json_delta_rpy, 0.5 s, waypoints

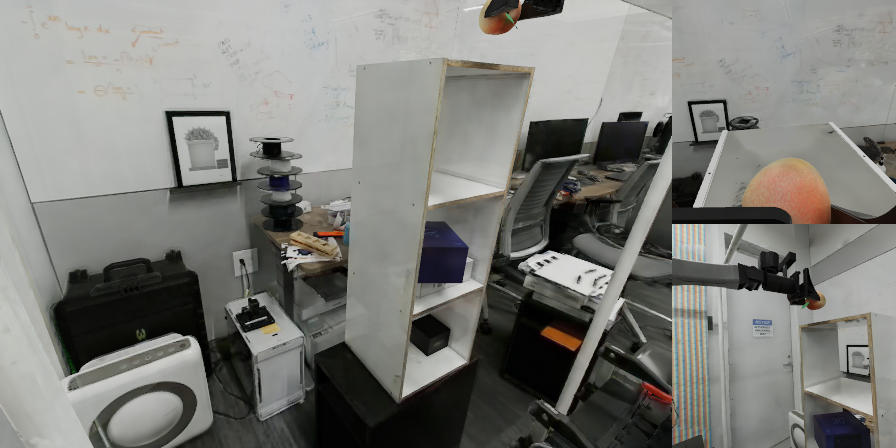R 557 -95 380, 99 -15 -4, -15 -99 0, 68. Camera 88 553 239, 79 -48 -38, -51 -86 3

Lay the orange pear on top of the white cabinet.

{"arm": {"position": {"x": 56.9, "y": 5.7, "z": -28.0}, "rotation": {"roll": 0.4, "pitch": 4.2, "yaw": 0.4}, "grip": 0.85}}
